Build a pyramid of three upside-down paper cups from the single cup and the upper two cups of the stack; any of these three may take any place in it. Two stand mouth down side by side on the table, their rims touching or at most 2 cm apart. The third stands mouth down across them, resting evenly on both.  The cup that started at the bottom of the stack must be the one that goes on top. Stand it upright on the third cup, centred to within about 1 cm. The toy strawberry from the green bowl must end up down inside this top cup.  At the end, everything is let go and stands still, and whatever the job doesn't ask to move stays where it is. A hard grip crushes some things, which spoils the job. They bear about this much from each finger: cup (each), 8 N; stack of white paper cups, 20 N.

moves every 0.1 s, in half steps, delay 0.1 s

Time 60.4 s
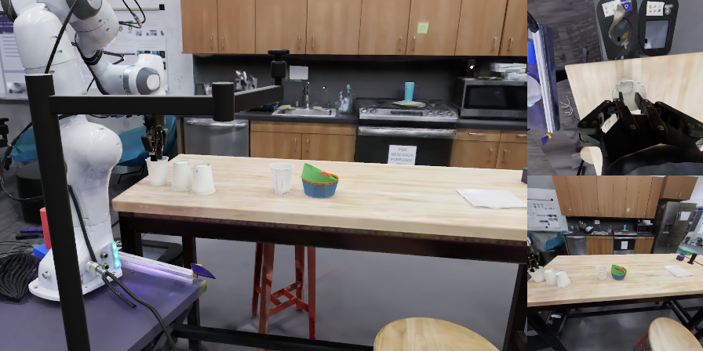C517 R408592612499600501529500596037e383471510

R500502503497500497505
R500502503
R501500504
R501500504
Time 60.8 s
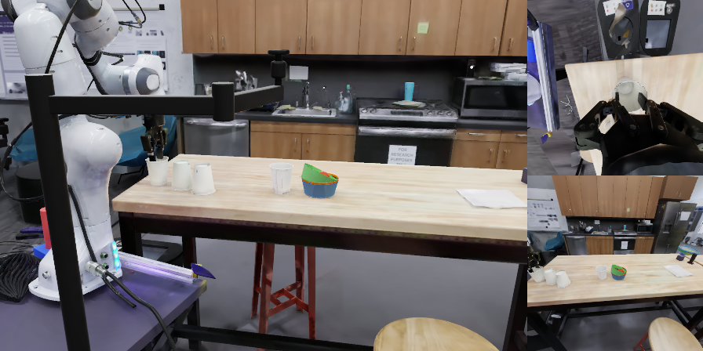C517 R408593612500600500528500596047e383471510

R501498504
R503500503
hold
R503500497
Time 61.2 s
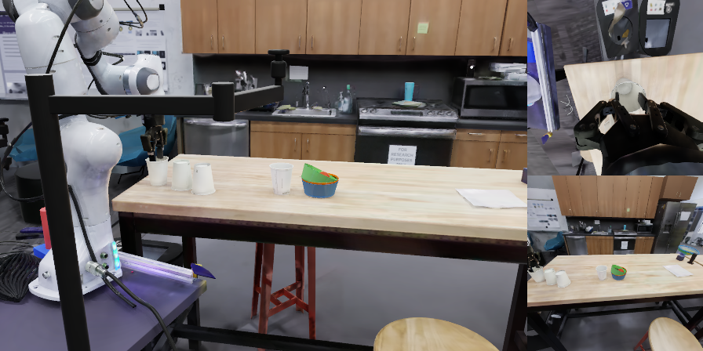C517 R408593613500600500529500596047e383471511

R503506497
R501510496
R500516497
R500520497
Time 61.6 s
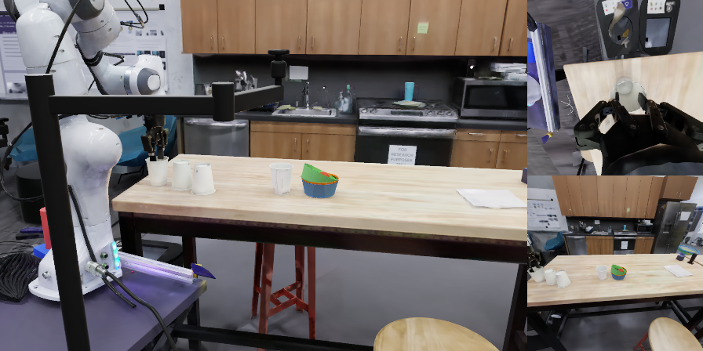C517 R408593613500600500529500596047e384471511

R500522500
R501524501
R501518501
R500514500
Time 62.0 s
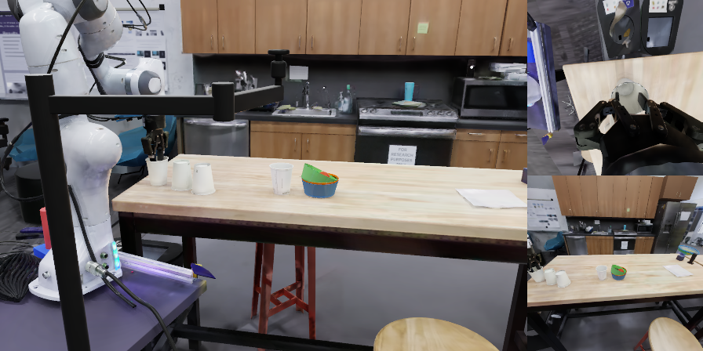C517 R408596612500600498529502596047e385471513

R499510499
R499508499
R500508497
R500508497
R500508497
R500508497
